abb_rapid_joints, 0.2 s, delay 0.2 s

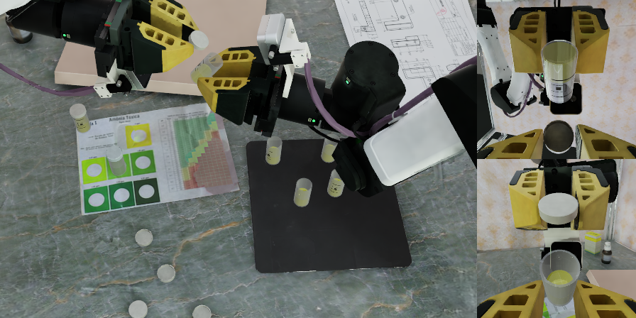R joints 28 119 50 78 -50 8, 357 32 175, 21 97 11, 98 -20 -2, 19. L joints -8 119 99 -64 84 -95, 362 55 226, -21 -97 -10, 98 -21 -1, 21. Camera -112 2 711, 55 -1 -83, 0 -100 1
T_ROB_R: MoveAbsJ [28.3,118.6,50.5,78.1,-49.5,8.4], vmax, fine, tool0;
T_ROB_R: g_MoveTo 19.4;
T_ROB_L: MoveAbsJ [-8.2,119.4,98.8,-64.5,84.3,-95.3], vmax, fine, tool0;
T_ROB_L: g_MoveTo 21.3;

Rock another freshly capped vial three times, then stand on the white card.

T_ROB_R: MoveAbsJ [29.0,117.1,51.9,75.3,-48.4,7.7], vmax, fine, tool0;
T_ROB_R: g_MoveTo 0.0;
T_ROB_L: MoveAbsJ [-8.3,119.1,99.1,-65.1,83.8,-95.5], vmax, fine, tool0;
T_ROB_L: g_MoveTo 16.1;
